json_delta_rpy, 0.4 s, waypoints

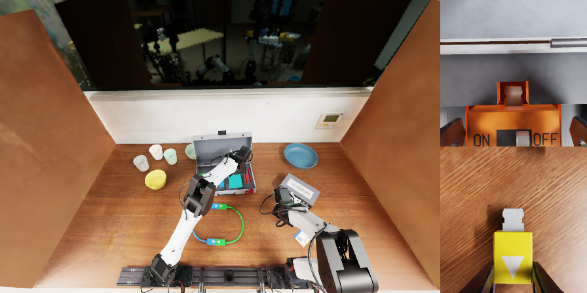R 248 -282 24, 30 -31 -90, -62 -78 6, 24. L 500 -40 45, 45 2 -89, 7 -100 1, 74. Camera -75 20 878, 68 2 -74, 1 -100 -2

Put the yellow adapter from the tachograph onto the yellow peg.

{"right": {"position": {"x": 50.6, "y": 59.8, "z": 54.8}, "rotation": {"roll": -11.3, "pitch": -17.4, "yaw": 21.9}, "grip": 0.00}, "left": {"position": {"x": -8.0, "y": 12.3, "z": 65.2}, "rotation": {"roll": -4.1, "pitch": 1.4, "yaw": 2.4}, "grip": 0.78}}
